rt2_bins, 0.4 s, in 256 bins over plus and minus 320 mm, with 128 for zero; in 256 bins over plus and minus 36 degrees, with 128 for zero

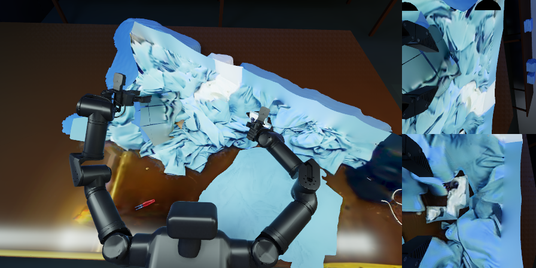R 688 -371 127, 61 -32 -73, -46 -89 0, 108. L 721 280 342, 71 -38 -60, -45 -89 4, 69. Camera -99 -34 1185, 57 1 -82, 3 -100 1

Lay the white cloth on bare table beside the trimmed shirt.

0 127 126 128 128 128 126 0 128 128 128 128 128 128 90
